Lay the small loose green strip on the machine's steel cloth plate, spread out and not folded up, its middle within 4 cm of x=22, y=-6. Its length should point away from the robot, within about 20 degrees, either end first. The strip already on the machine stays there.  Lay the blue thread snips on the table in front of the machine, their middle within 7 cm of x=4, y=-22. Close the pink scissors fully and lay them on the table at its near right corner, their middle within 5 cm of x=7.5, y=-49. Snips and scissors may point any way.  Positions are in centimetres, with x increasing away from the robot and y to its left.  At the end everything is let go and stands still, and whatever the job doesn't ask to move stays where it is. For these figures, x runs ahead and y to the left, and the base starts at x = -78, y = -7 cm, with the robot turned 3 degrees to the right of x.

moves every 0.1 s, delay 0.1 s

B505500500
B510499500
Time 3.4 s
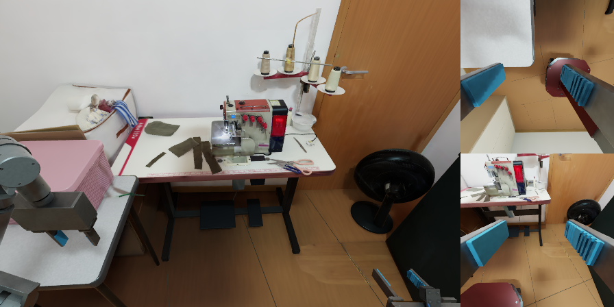C540 R597641305498539592600501501074e594603170 L402637319500600500600500504075e388608280 E500539

B515499501
B518498501
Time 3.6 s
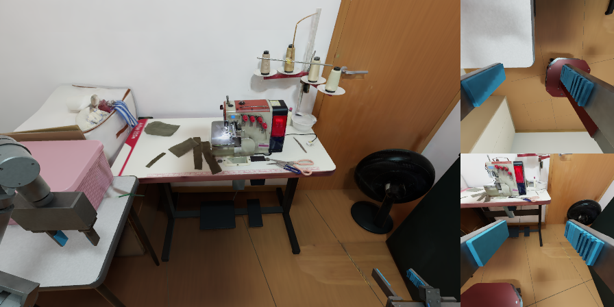C540 R597641305498539592600501501074e594603171 L402637320500600500600500504075e388608280 E500539

B518498501
B518497501
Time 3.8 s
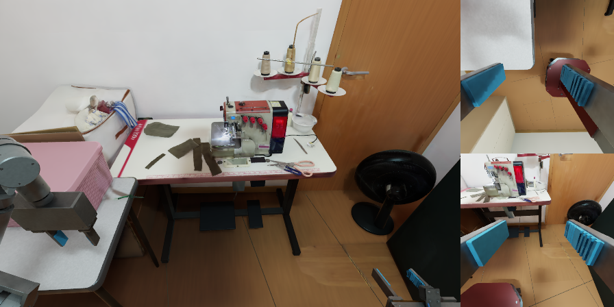C539 R598639303500539592600501499074e592601169 L403635322500600500600500501075e388606282 E500539

B518497501
B518497501
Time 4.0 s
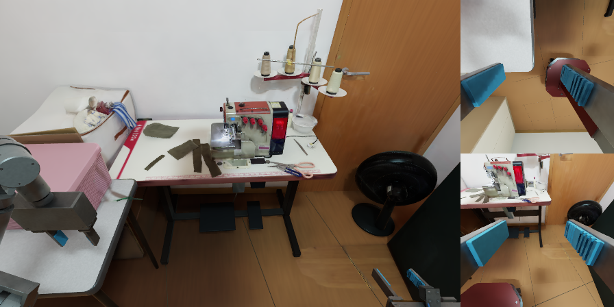C539 R598637305499539592600501501074e593599170 L402634321500600500600500503075e388604281 E500539

B518497501
B518497501
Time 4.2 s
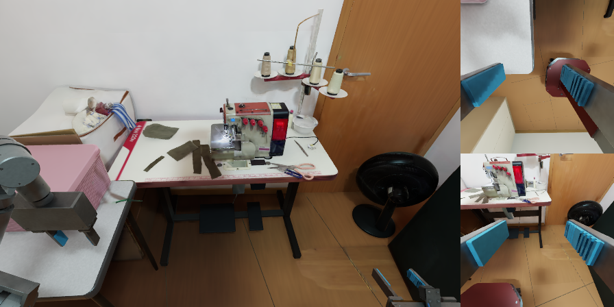C539 R599639306500539592600501500074e593601172 L404635324500600500600500502075e389606285 E500539

B518497501
B518497501
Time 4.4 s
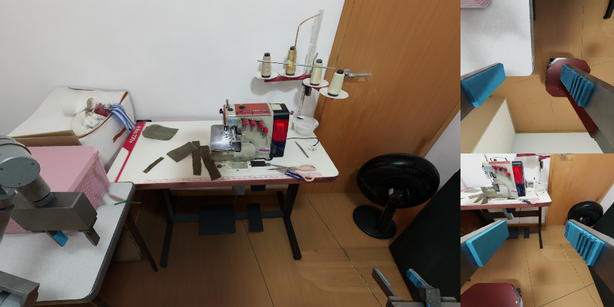C540 R598639308500539592600501500074e592601173 L402636326500600500600500502075e388606286 E500539

B518497501
B518497501
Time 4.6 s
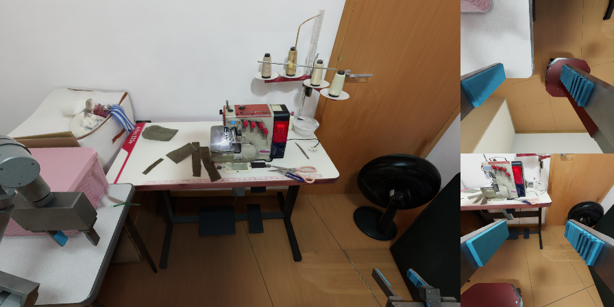C540 R595640305500539592600501499074e589602170 L400636324500600500600500501075e385607285 E500539

B518497501
B518497501
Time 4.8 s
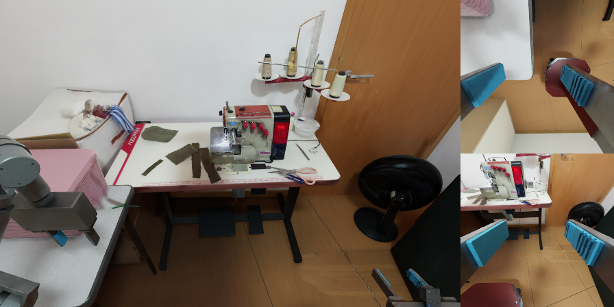C540 R596641307499539592600501500074e591603172 L401637324500600500600500502075e386608284 E500539

B518498501
B518498501
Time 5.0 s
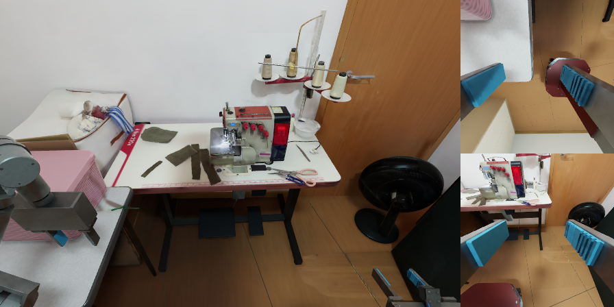C540 R598641308500539592600501500074e592603173 L403637326500600500600500502075e388608287 E500539

B518498501
B518497501
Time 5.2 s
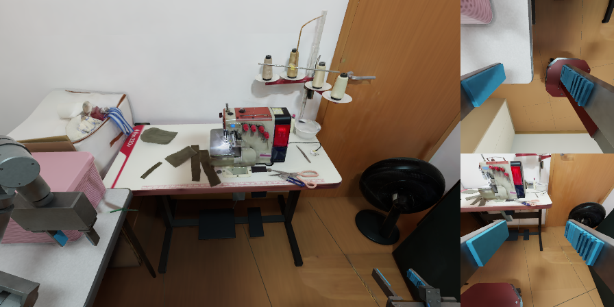C540 R600636309500539592600501500074e595598175 L405632327500600500600500502075e390603287 E500539

B518497501
B518497501
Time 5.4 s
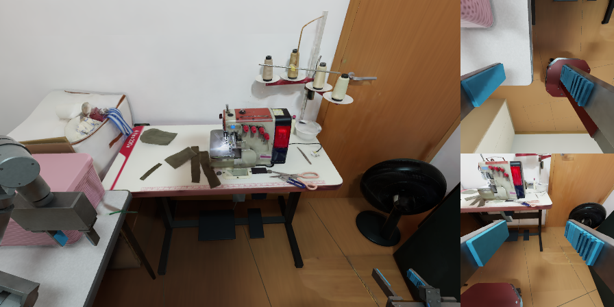C540 R594642303500539592600501500074e588604168 L398638321500600500600500502075e384609281 E500539

B518497501
B518497501
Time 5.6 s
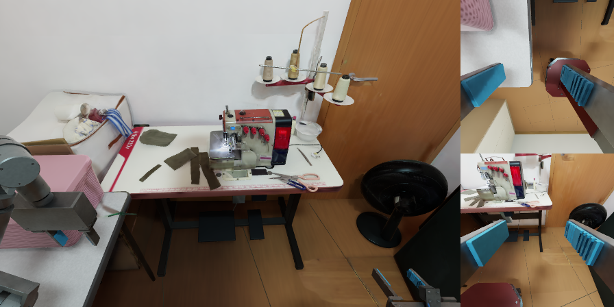C540 R597639307499539592600501500074e593601172 L401635323500600500600500503075e387606283 E500539

B518497501
B518497501
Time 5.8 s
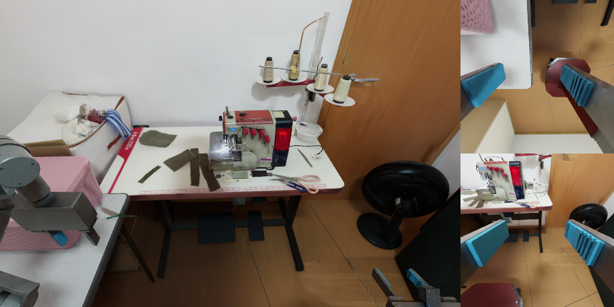C540 R596638307499539592600501500074e592601173 L401635324500600500600500503075e386605284 E500539

B518497501
B518497501
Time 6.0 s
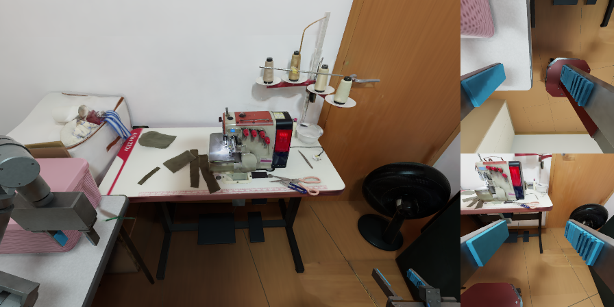C540 R600638310499539592600501500074e595600175 L405634327500600500600500502075e391605288 E500539

B518497501
B518497501
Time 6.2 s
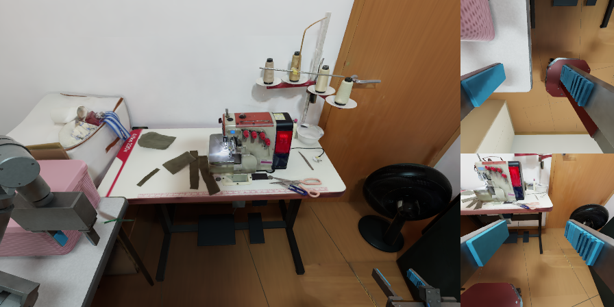C539 R593639307500539592600501499074e587601173 L398636326500600500600500501075e383606286 E500539

B518497501
B518497501
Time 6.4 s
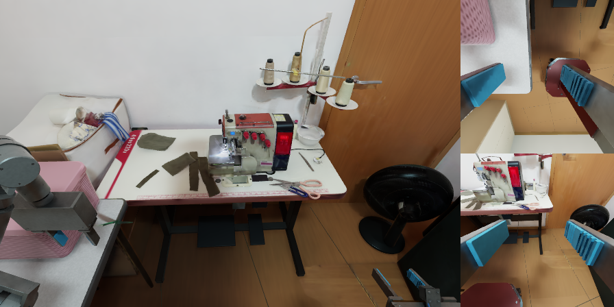C540 R595643303500539592600501499074e589605168 L400639321500600500600500501075e385610282 E500539

B518497501
B518498501
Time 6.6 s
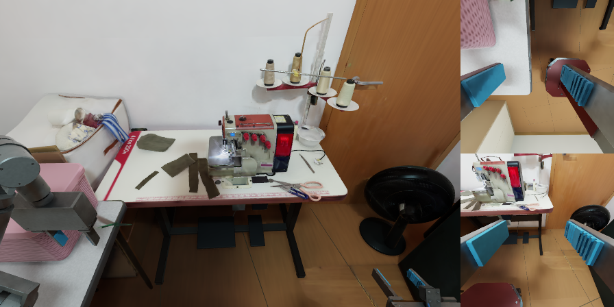C540 R599642307499539592600501500074e594604172 L404638324500600500600500502075e389608284 E500539

B518498501
B518498501
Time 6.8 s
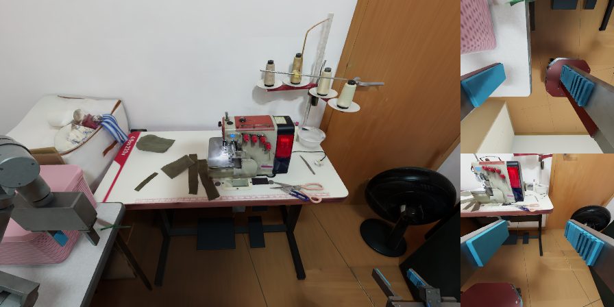C540 R599642307499539592600501500074e594604173 L404638324500600500600500502075e389608285 E500539

B518497501
B518497501
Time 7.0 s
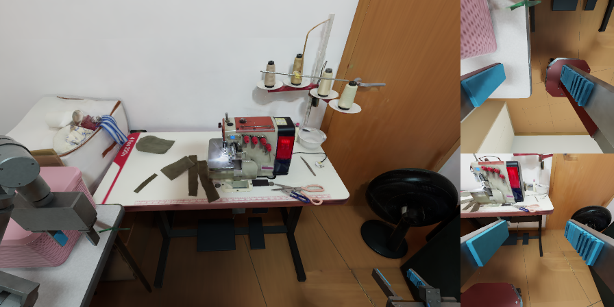C540 R594637307500539592600501499074e588599172 L399634325500600500600500502075e384604286 E500539

B518497501
B518497501
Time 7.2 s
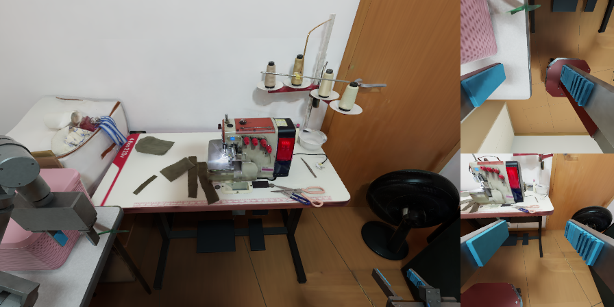C540 R594640310500539592600501499074e588602176 L399636329500600500600500502075e384607289 E500539

B518497501
B518497501
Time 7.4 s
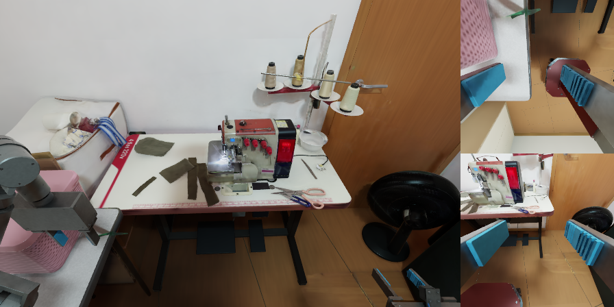C540 R597639308499539592600501500074e593602173 L402636324500600500600500503075e388606285 E500539

B518497501
B518497501
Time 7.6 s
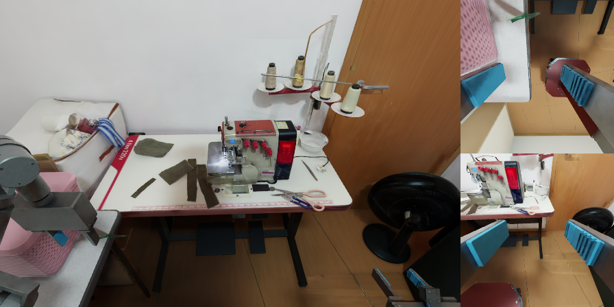C540 R595636303500539592600501499074e588599168 L399633322500600500600500501075e385603283 E500539

B518497501
B518497501
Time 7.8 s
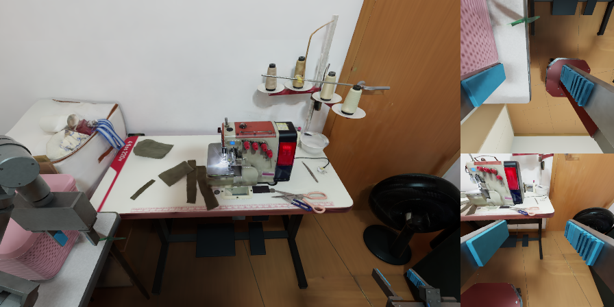C540 R596641305501539592600501498074e588603170 L401637325500600500600500500075e386608286 E500539

B518497501
B518497501
